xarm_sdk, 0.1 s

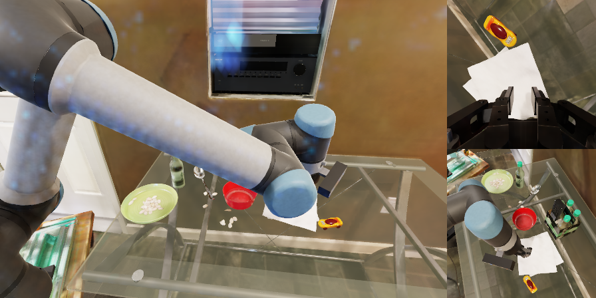R 725 -55 109, 21 18 -96, -89 -38 -27, 25. Camera 342 -405 549, 33 80 -50, 92 -39 -1
arm.set_servo_cartesian([724.7, -55.3, 108.7, -164.6, 4.5, -65.8])
arm.set_gripper_position(251)

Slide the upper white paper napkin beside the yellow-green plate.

arm.set_servo_cartesian([723.8, -57.2, 94.0, -169.1, 2.6, -59.7])
